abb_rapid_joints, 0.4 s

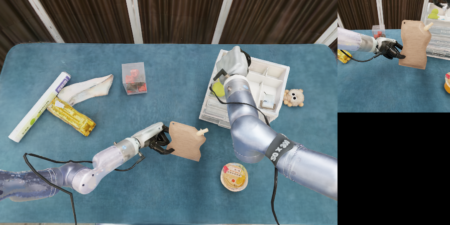R joints 75 -73 30 -81 24 51 -126, 579 -219 249, 0 -37 -93, 93 35 -14, 16, tips -20 101 110, -39 117 135, -37 82 86, -50 86 73, -62 84 60. L joints -72 -94 -5 -76 45 27 -42, 399 -36 108, -37 -89 -28, 91 -28 -30, 12, tips 1 100 107, 21 116 138, 25 85 86, 40 87 72, 54 84 62. Camera 232 -14 857, 36 0 -93, 4 -100 1
T_ROB_R: MoveAbsJ [75.2,-72.8,29.5,-81.0,24.3,50.6,-126.4], vmax, fine, tool0;
T_ROB_R: g_MoveTo 15.8;
T_ROB_R: Set_thumb [-19.8,101.1,109.9];
T_ROB_R: Set_index [-38.6,117.3,135.4];
T_ROB_R: Set_middle [-36.6,81.8,86.4];
T_ROB_R: Set_ring [-49.8,85.8,73.4];
T_ROB_R: Set_little [-62.1,84.3,60.1];
T_ROB_L: MoveAbsJ [-71.9,-94.0,-4.9,-75.6,44.8,26.8,-42.4], vmax, fine, tool0;
T_ROB_L: g_MoveTo 11.8;
T_ROB_L: Set_thumb [0.9,99.9,106.8];
T_ROB_L: Set_index [20.6,116.1,137.8];
T_ROB_L: Set_middle [25.5,85.0,86.4];
T_ROB_L: Set_ring [40.4,87.1,71.9];
T_ROB_L: Set_little [54.0,83.7,62.0];

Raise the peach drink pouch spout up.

T_ROB_R: MoveAbsJ [75.7,-74.8,28.8,-78.2,24.5,50.1,-126.9], vmax, fine, tool0;
T_ROB_R: g_MoveTo 0.0;
T_ROB_R: Set_thumb [-19.9,101.0,110.3];
T_ROB_R: Set_index [-38.6,117.2,135.3];
T_ROB_L: MoveAbsJ [-73.1,-94.8,-3.8,-75.5,42.0,29.2,-40.4], vmax, fine, tool0;
T_ROB_L: g_MoveTo 0.0;
T_ROB_L: Set_thumb [1.1,99.7,107.6];
T_ROB_L: Set_index [20.6,116.6,138.0];
